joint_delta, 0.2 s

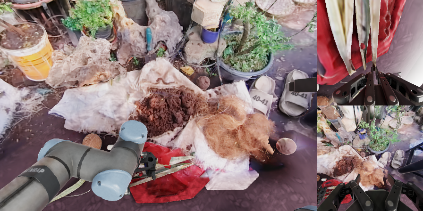R joints -72 -53 -111 -77 80 15, 376 -368 425, 50 -2 -87, -2 -100 1, 88. L joints -108 -88 -135 -75 97 61, 194 132 42, -41 25 -88, -91 -21 37, 10. Camera 169 4 761, 45 -4 -89, -5 -100 2

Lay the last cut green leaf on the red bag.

R500500500500500500501 L502500499502501501510
